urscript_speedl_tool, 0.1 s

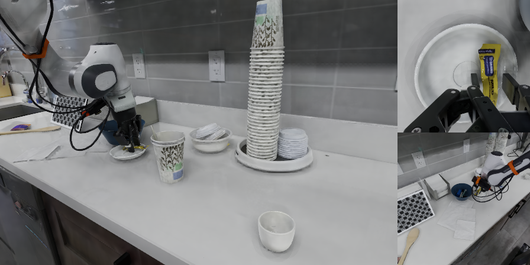R -243 325 831, 6 98 20, 30 -21 93, 36. Camera 349, -2 33 94, 100 5 0

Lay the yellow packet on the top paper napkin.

speedl(in_tool([-0.001, 0.002, -0.003, 0.00, 0.00, 0.00]), a=5)
rq_move(164)
